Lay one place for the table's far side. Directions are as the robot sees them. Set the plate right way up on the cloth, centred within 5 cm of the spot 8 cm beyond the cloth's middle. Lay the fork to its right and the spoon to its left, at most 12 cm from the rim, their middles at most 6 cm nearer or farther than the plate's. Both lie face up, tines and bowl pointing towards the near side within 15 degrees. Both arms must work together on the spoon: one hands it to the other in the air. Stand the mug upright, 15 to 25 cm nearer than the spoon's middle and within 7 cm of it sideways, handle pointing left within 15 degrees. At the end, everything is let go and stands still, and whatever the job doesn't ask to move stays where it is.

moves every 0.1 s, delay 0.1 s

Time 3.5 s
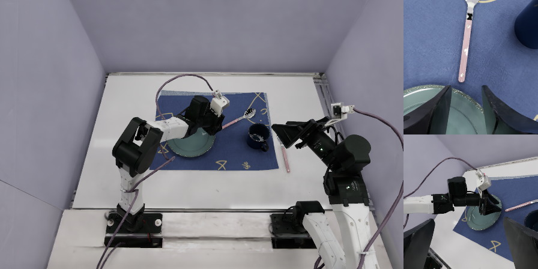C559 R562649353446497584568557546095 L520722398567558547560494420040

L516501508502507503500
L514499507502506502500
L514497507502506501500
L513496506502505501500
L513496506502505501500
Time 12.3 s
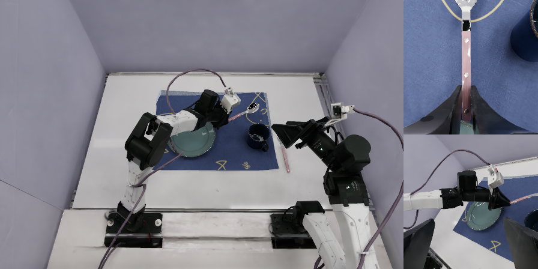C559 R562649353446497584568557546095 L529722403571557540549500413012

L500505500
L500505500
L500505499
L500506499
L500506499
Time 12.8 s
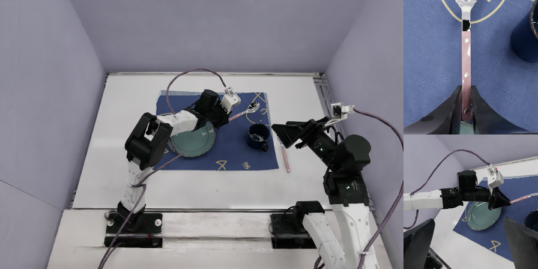C559 R562649353446497584568557546095 L530722403572557540549501413012

L499506498
L499506498
L499506498
L499506498
L499506498
L499506498
L499506498
L499506498
R491512501496501503460 L490501501499501502490
R481523502493503506460 L481496503499503503490
R478529503491504507460 L477494503498504504490
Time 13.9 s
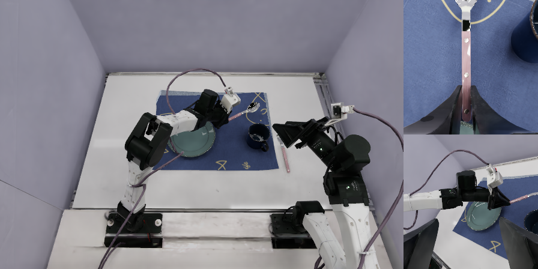C559 R561651353445497584567558546071 L529722404572557541548501413012

R480532505490508509473 L474489502498505504490
R486527511491513510478 L476482501498506503490
R485528513491515511490 L479474501499507502490
R491516511494512510500 L488470501501506500490
R492517513494513510500 L489466501502506499490
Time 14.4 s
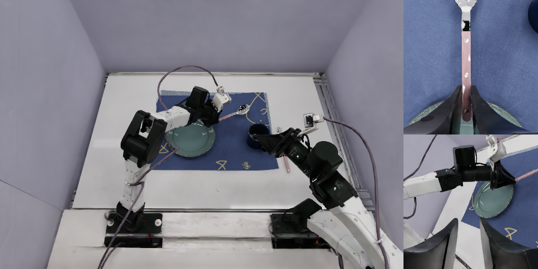C559 R548666351444507582562569537031 L518725406569563535546500411012

R490518514493513512500 L488464500502506499490
R481525511492512513500 L484461502502507499490
R482521508492509511500 L486460502503506498490
R483520510493511512500 L484460503503505498490
R484516510493511514500 L484462500502506498490
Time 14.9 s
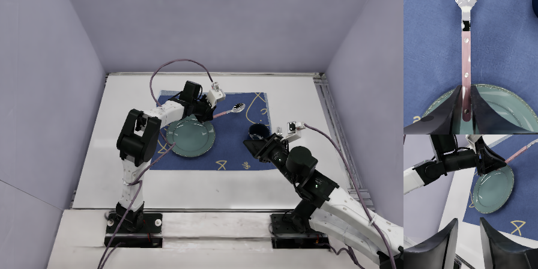C559 R541678354450515585560577522031 L512722408570564532542500409012

R479522509492511515500 L483462500502507498490
R481517506493509514500 L487464499502506498490
R481518507493509514500 L485463499502506497490
R481517507493510516500 L485463498501506497490
R477518507493510517500 L484461498501507497490
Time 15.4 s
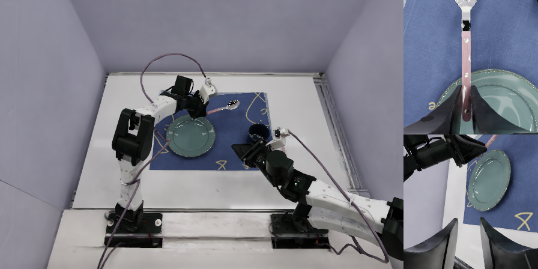C559 R532691355456523587555583506031 L505718410571564529538500408012

R481515506494508515500 L486463498502506497490
R481515506494508515500 L485464497501506497490
R479514506494509517500 L485466495501506496490
R474521505492509517500 L484464495501506496490
R478517504493508514500 L486466496501505496490
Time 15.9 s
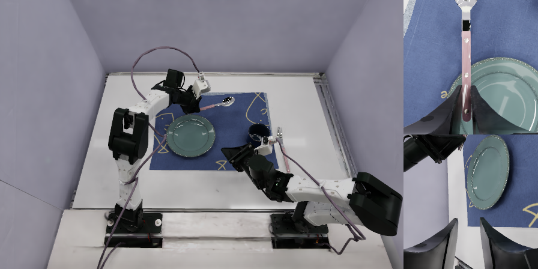C559 R524704357459529587546588492031 L498713413573563527535499406012

R478512506493508516500 L486466495501506496490
R475506508494509518500 L486465495501506496490
R469510509493509519500 L485465495501506495490
R471508507494508517500 L487470494500506496490
R474504507495507516500 L488473492499505496490
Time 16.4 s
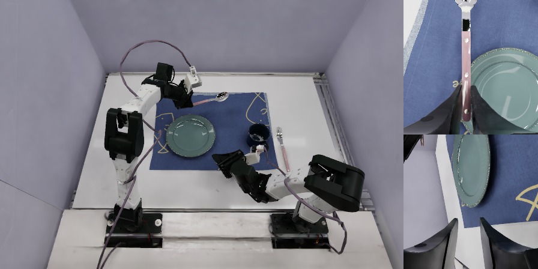C559 R516718357462537585537590477031 L490707415575561526532501405012

R478499508496507515500 L492476491499505496490
R479499508497506514500 L494479490498505496490
R482500506497506511500 L495481491498505496490
R484500505498505510500 L496481492498504496490
R486497504499505508500 L498484492498504496490
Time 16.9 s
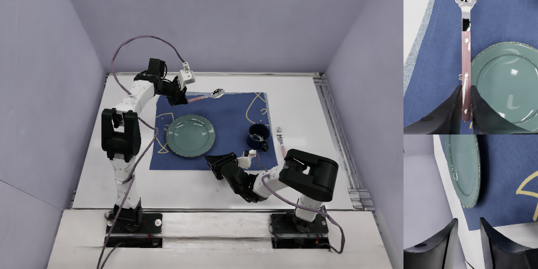C559 R509724358462540584526591468031 L485703416576560525530502405012

R488497505499504508500 L499488491497503496490
R489497504499504506500 L500489491497503497490
R490498504499504506500 L499489492497503497490
R489498504499503506500 L499488492497503497490
R491498503500503505500 L500489492497503497490
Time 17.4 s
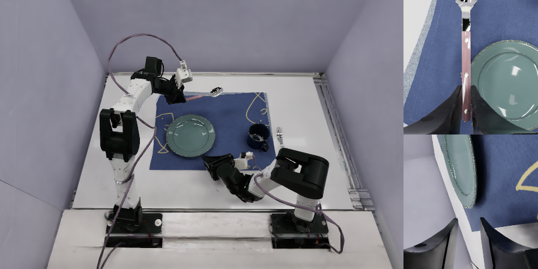C559 R506726358463541583520591464031 L484701416577559524529502404012

R493496503501503504500 L501491492496503497490
R493493503502502504500 L503493491496503497490
R494491503502502503500 L504494491496502497490
R494491504502502503500 L504495491496502497490
R495491504502502503500 L503496491495502497490
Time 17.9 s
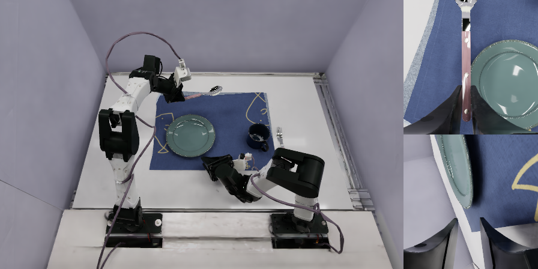C559 R505728358462541583519591463031 L483700416578558524528503404012

R496493503502502502500 L503496492496502497490
R498496501 L502496495497501498490
L501499497
hold
hold
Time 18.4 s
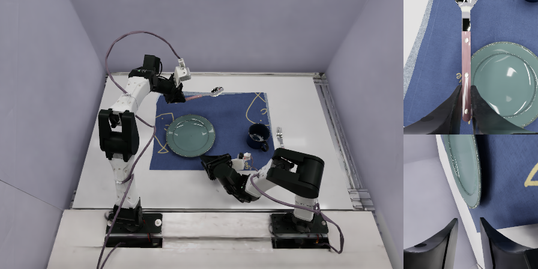C559 R504725359463539584516592465031 L484698414580557521526498403012

hold
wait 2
R499508504
R498514507
R496519510
R495518511
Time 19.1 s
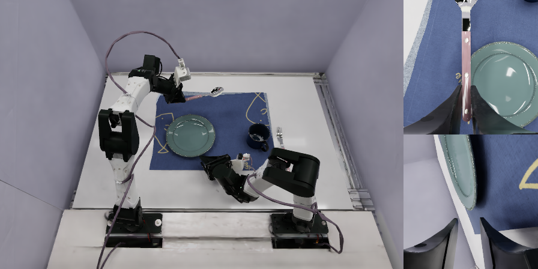C559 R503729359464540584517592464031 L484698414580557520526498403012

R494510514
R493505516500498503500
R491500515500498502500
R491499516500497501500
R491501513500496500500
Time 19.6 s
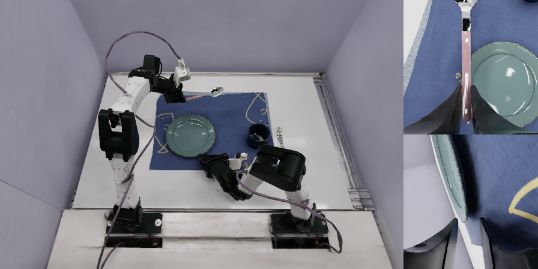C559 R502733365465539585514592464031 L484698414580557520526498403012

R493503510500496498500
R495503509500496498500
R495502508500497498500
R496502509500497498500
R497503509499497497500
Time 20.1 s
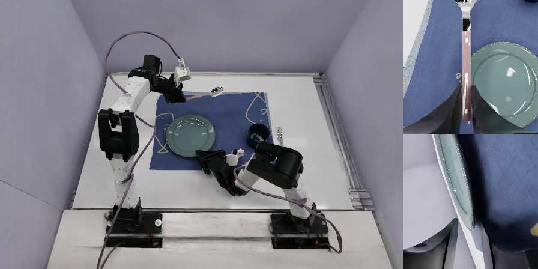C559 R499733369464538585513592464031 L484698414580557521526499403012

R498504507499497497500
R499505504499497497500
R500506501499497496500
R501507500499497496500
R501506500499497497500
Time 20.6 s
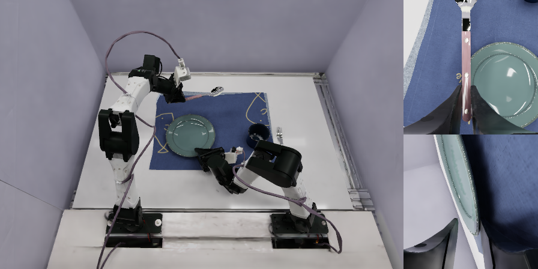C559 R498732371464538585512593464031 L484698414580557521526499403012

R501505500499497497500
R501505501499497497500
R501504500499498498500
R501502500
hold
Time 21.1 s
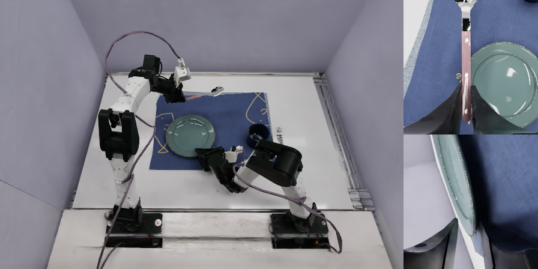C559 R498733371463539584516592464031 L484698414580557521526499403012

hold
hold
hold
hold
hold
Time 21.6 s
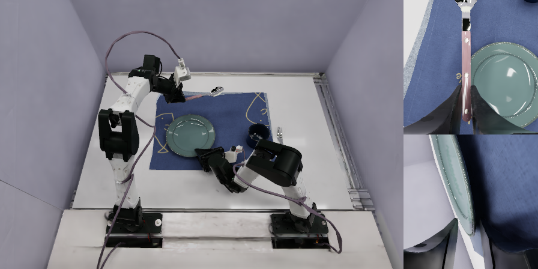C559 R498734371462540584516592464031 L484698414580557521526499403012

hold
hold
hold
R500499500500500500470
R500499500500500500470
R500500500500500500481
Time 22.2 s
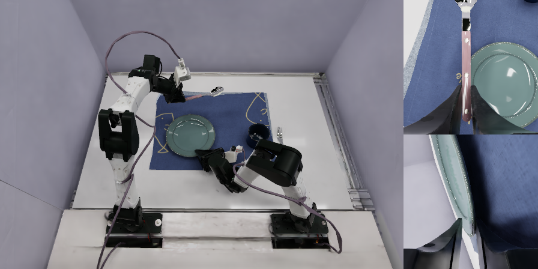C559 R498734371462540584516592464013 L484698414580557521526499403012

hold
hold
hold
R501491500504500501496
R501482500508500503496
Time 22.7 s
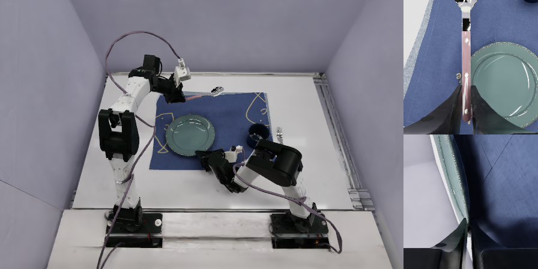C559 R498733371462539584516592464006 L484698414580557521526499403012

R501468500515500506496
R501457499520501509497
R501461499518501509497
R498461503515502511497
R495463504512502512497
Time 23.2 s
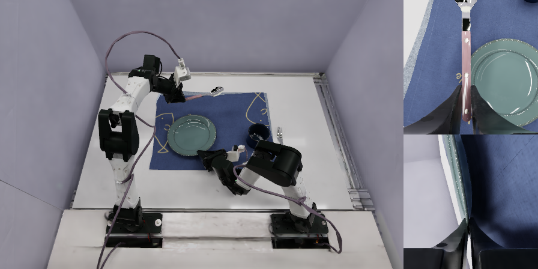C559 R500731370461533586519594473004 L484698414580557521526499403012

R494465504510502512497
R494467503509502512497
R494468503508502512497
R495469503508502512497
R494470502507502512497
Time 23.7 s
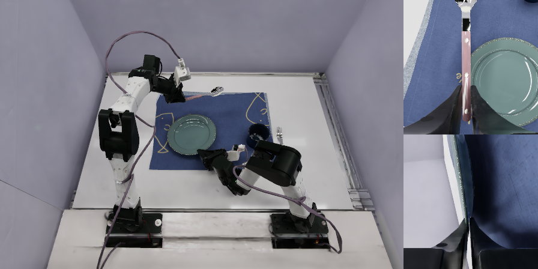C559 R500730371462530588519595476004 L484698414580557521526499404012

R494471503507501512497
R495474503506501511497
R495478503505500509497
R497484502503500507497
R497490501502500505497
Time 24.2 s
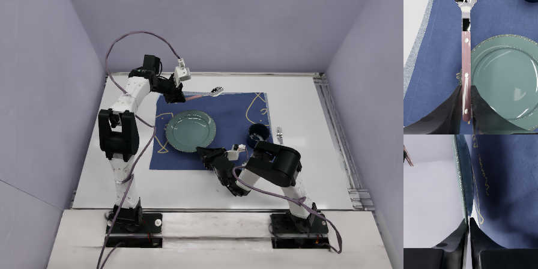C559 R499724371462522590512597481004 L484698414580557521526499404012

R498494500
R498497500
hold
hold
hold
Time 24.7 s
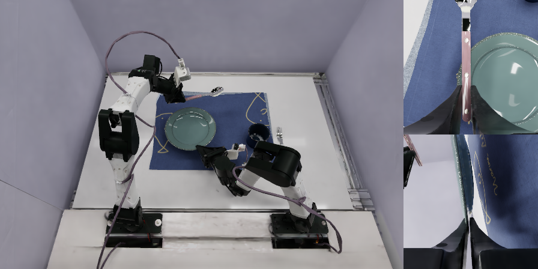C559 R499722372461519590508598483004 L484698414580557521526499404012

hold
R502488519499492500497
R505475538499486500497
R507471549499481500497
R508466554501480500497
R500466544503477501497
R496475532502472500497
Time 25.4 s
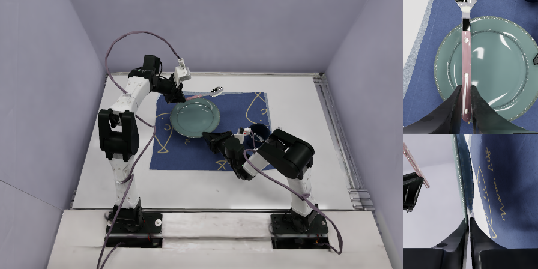C559 R506718388455522586509598480004 L484698414580557521526499404012

R498482527502469500497
R501485523502469500497
R511488525502471500497
R518495523502471500497
R519503518500472499497
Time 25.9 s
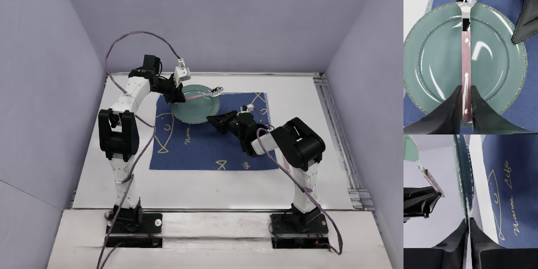C559 R511712403434520573511598484004 L484698414580557521526499404012

R523508512500471498497
R526510508499471498497
R529509505500470499497
R532513503500471500497
R534518500500472500497
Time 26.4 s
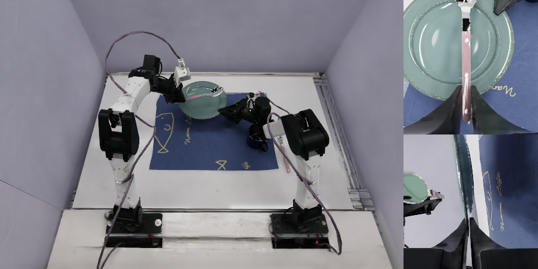C559 R523714413420520557515598487004 L484698414580557521526499404012

R533523495499473500497
R522519490497477500497
R516520486496480500497
R511519485496482500497
R511519487497483501497
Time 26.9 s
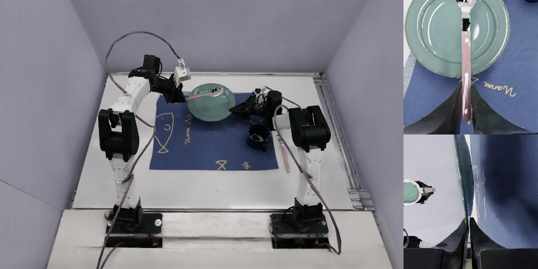C559 R534720417412520543518598491004 L484698414580557521526499404012

R509515487496486501497
R509516488495489501497
R507514488494491501497
R504513488495491501497
R504514488494491499497
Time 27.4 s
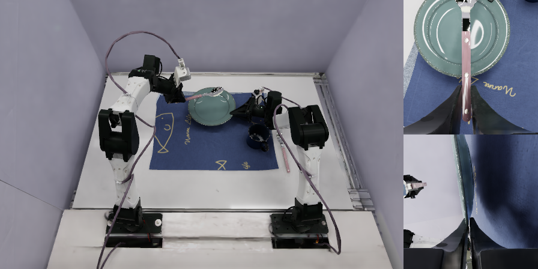C559 R535725417410522538521598493004 L484698414580557521526499404012

R504514488493491498497
R504510488493492498497
R503511488493492498497
R503512488492493497497
R503509489492493498497
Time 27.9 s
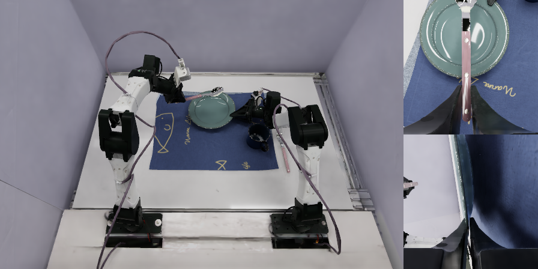C559 R535728416410526536525596493004 L484698414580557521526499404012

R503506490493494499497
R502504490493494500497
R502503489494494501497
R502502490494494502497
R502502489494494502497
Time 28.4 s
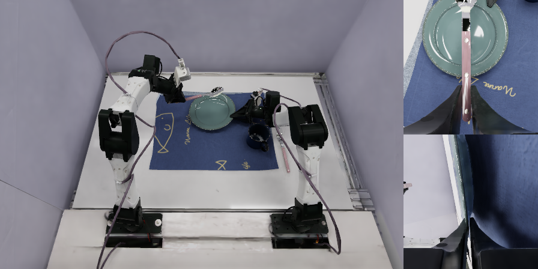C559 R536730416411530535529595492004 L484698414580557521526499404012

R502502489493495502497
R502502488493495503497
R501503489493495503497
R501502490494496502497
R500502493496497502497
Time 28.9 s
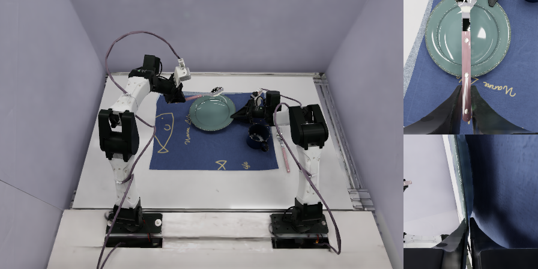C559 R536730415410530532528595490004 L484698414580557521526499404012

R499502496
R499501498
hold
hold
hold
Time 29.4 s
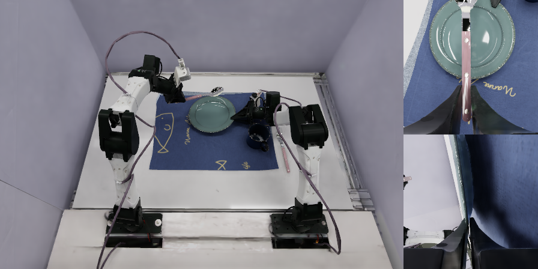C559 R536730413409530528527595488004 L484699414580557521526499404012

hold
R500503501500501497524 L504503494500503500490
R500505501499501495524 L507507489500506501490
R503507500498501493521 L510510483500509501490
R505510499497502490500 L512509481501511501490
R512510496496502491500 L515509478501513501490
R518509494497503492500 L518507476501514500490
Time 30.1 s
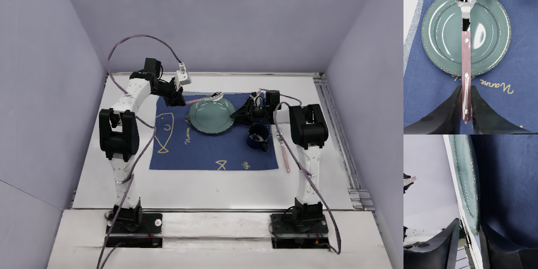C559 R536730413409531526529595489027 L484702411579559517522497403012

R524504495497504493500 L518507475501515500490
R527498495499504494500 L518507475501515499490
R525491493499503494500 L518507474501515499490
R521485490499502494500 L518508474501515498490
R512481489500501494500 L519507473500515498490
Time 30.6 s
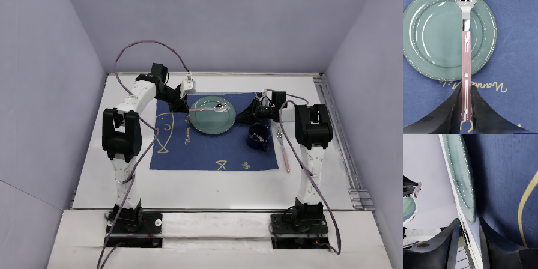C559 R544730413410533527531594488027 L488707405579561507509499400012

R506480490501500494500 L519506473500515498490
R490480494506498492500 L519505474500514497490
R477480497510496490500 L519506473499514497490
R477485500510496490500 L515503478499512497490
R469483502513496489500 L515502479499511497490
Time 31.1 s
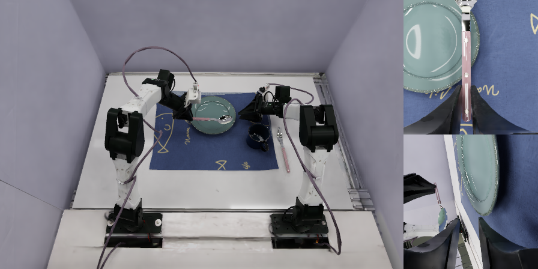C559 R543721412409532526533594497027 L492711398578563497496499400012

R467483504516496488500 L515503479499511497490
R473486505514498488500 L514504480498510497490
R470483506517497487500 L516505477498512497490
R468481506520497486500 L517506475498512497490
R478487505516499487500 L514505478497510497490
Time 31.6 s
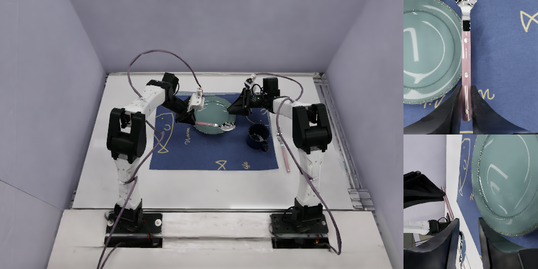C559 R530714414408532521536592518027 L495713394576564490487500401012

R477487503518499487500 L515507476497511497490
R479487501520498486500 L515506477497512497490
R478487498523497485500 L513504480498510497490
R477484496526495485500 L511502482497508497490
R481485490527494485500 L508499486497505497490
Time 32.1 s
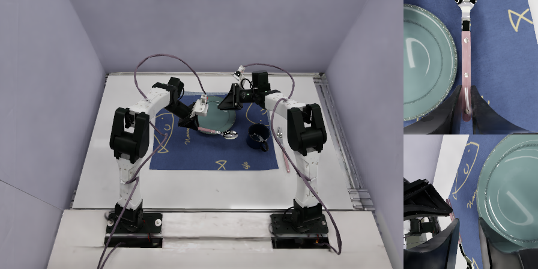C559 R519709414408534520540582541027 L498716389575564483478500403012

R487487488528494485500 L506497489497503497490
R496492484528495484500 L506497490497503497490
R502497480528495484500 L506497490497503497490
R509505472527495484500 L506496491497503497490
R513512468526495484500 L505497493498502497490
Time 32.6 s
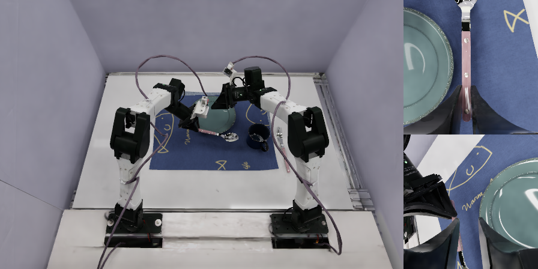C559 R513701408408536519538560571027 L499717387575564481476499403012

R518517465526494484500 L503498496
R520516465528494484500 L501499499
R522515466528494485500
R523514468527495486500
R521514474523496487500
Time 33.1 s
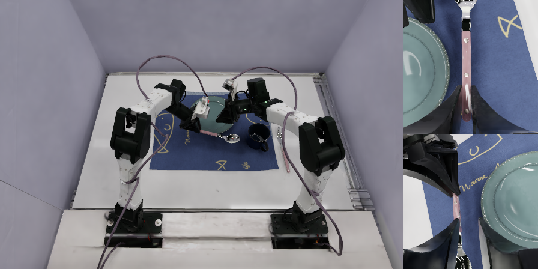C559 R517703393410540518532534588027 L500716386576561478474498404012

R519516479519498488500
R517517484516499489500
R516519485512501489500
R515518487510501490500
R513516489509502490500
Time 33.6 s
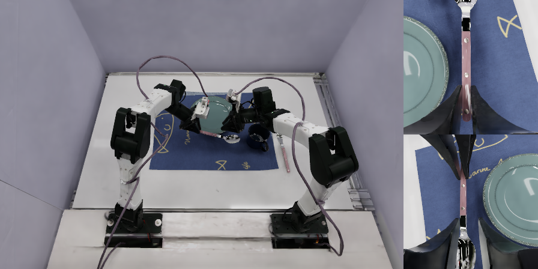C559 R521703385410540519526515595027 L500716385576561478474498404012

R513515490508502491500
R513516489507503491500 L500499502
R513517489506503491500
R512517490505503491500
R510516493503504491500
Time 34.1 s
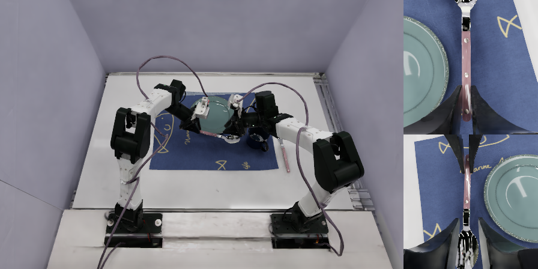C559 R523704382411540519524506597027 L500716385576561478474498404012

R509516495502504492500
R509516496501505492500
R509516496500505492500
R509517495500505492500
R509515496500505493500
